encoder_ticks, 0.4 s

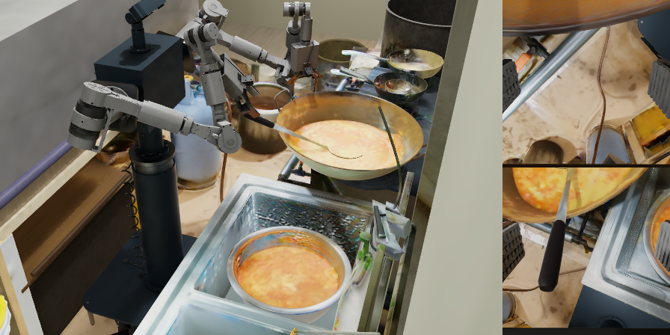R joints -15 102 78 -122 42 137 68, 338 15 349, 44 43 -79, 35 -89 -30, 81. L joints 30 72 -90 -110 -75 151 -24, 377 428 200, -1 0 -100, -73 -69 0, 81. Camera 857 -1476 1196, -28 78 -56, 94 34 0
1876,3214,2933,659,2524,3601,2823,81,2391,2871,1028,800,1193,3764,1771,81

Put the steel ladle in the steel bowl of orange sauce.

1930,3259,2841,693,2524,3575,2940,81,2391,2871,1028,800,1193,3764,1771,81
